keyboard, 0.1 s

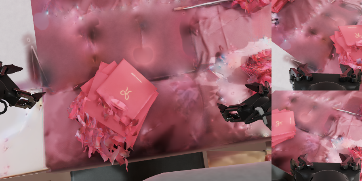R 245 903 209, -26 87 42, 83 -1 55, 89. L -263 898 244, 36 85 37, 70 1 -72, 89. Camera 1076, 0 97 24, 100 0 0

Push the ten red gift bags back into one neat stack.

R> a9 f5 s2 k1 q1 l1 L> d6 f7 w8 k1 e4 j1
